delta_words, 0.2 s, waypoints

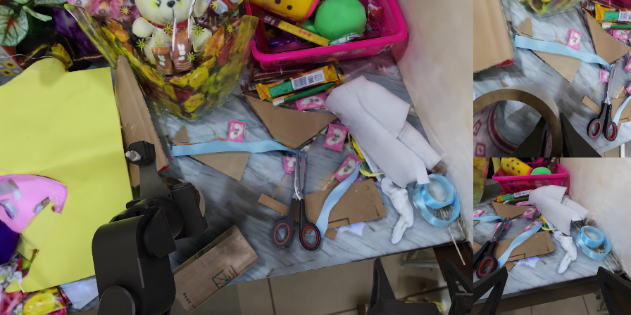R 254 544 27, 1 36 93, 100 0 -1, 99. L -76 542 132, 26 82 51, 92 -37 12, 14. Camera 642, -1 94 34, 100 1 0

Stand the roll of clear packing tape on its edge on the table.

R right 2 up 2 away 2 L left 28 up 8 near 12 tipaway 11 ccw 6 tipright 22 close 14
